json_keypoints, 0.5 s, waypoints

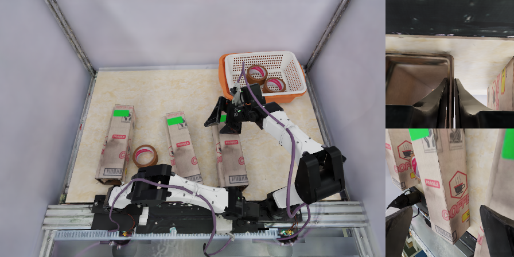R 278 -70 171, 24 73 -64, 7 -67 -73, 86. L 65 -99 42, 37 4 -93, -10 99 1, 7. Camera -176 -26 961, 49 5 -87, 5 -100 -3
{"right": {"points": [248.5, -157.0, 248.3, 274.0, -34.0, 210.2, 281.4, -105.7, 132.0]}, "left": {"points": [21.0, -103.9, 153.4, 64.0, -85.2, 42.1, 66.8, -112.0, 41.9]}}

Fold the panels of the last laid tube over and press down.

{"right": {"points": [245.6, -158.4, 262.1, 272.5, -36.3, 222.3, 278.6, -109.3, 144.9]}, "left": {"points": [22.0, -104.7, 153.2, 65.4, -90.0, 41.8, 67.6, -109.8, 41.8]}}
